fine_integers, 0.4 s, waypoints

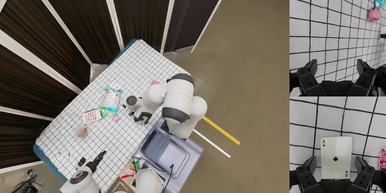R 351 -159 17, 0 1 -100, -1 -100 -1, 71. L 356 260 97, -5 -64 -77, -6 -76 64, 71. Camera 161 -18 1190, 15 -24 -96, -85 -53 0
35128,-15926,1665,-31345,216,64,7100,35569,26041,9705,24425,-899,-311,7085

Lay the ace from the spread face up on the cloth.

35197,-15928,1324,-31363,214,-43,4315,35560,26035,9691,24429,-893,-292,7100
